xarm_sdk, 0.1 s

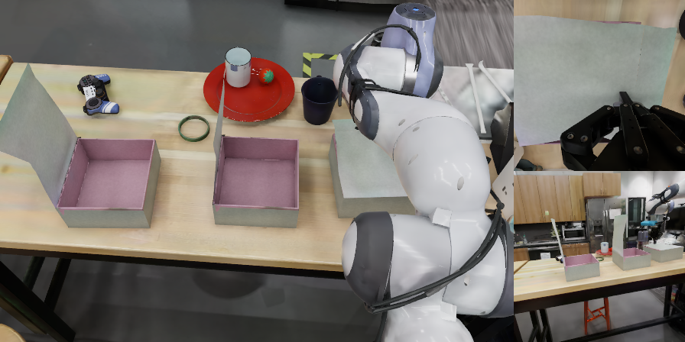R 588 -322 106, 1 -1 -100, 96 -27 1, 0. Camera 5 175 941, 55 -19 -81, -32 -95 0
arm.set_servo_cartesian([587.5, -321.5, 106.5, 179.2, 0.5, 74.5])
arm.set_gripper_position(0)

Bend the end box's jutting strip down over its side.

arm.set_servo_cartesian([628.5, -332.9, 106.9, 180.0, -0.2, 74.0])
